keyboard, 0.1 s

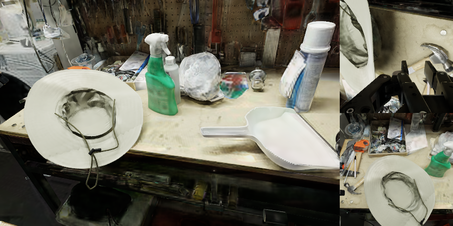R -538 252 597, 47 88 9, -87 45 21, 30. Camera 430, -5 57 82, 100 9 0

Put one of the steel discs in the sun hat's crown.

> a4 f7 w3 j4 x1
